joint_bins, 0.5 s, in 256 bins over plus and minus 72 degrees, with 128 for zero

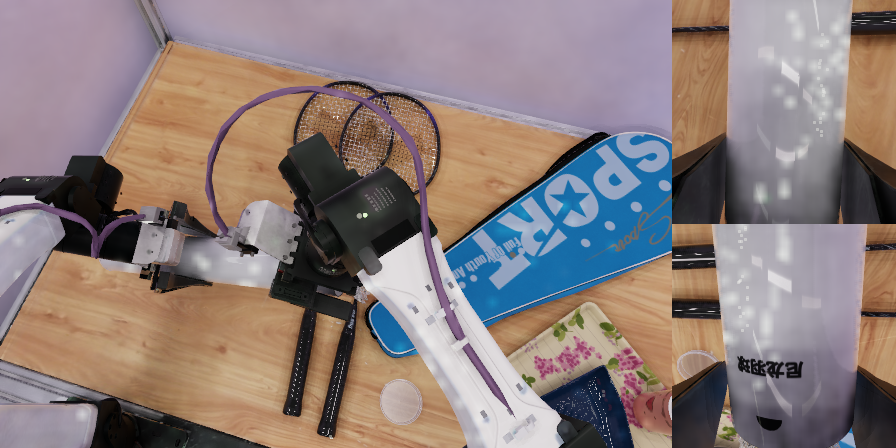R joints 49 133 143 -89 -13 -44, 290 49 172, -4 30 -95, 100 6 -2, 74. L joints 15 91 57 -65 64 108, 277 241 123, 19 -88 -44, -98 -14 -13, 64. Camera 145 6 745, 36 10 -93, 28 -96 0

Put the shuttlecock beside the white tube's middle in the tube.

121 107 98 146 119 133 216 139 118 117 146 129 104 168
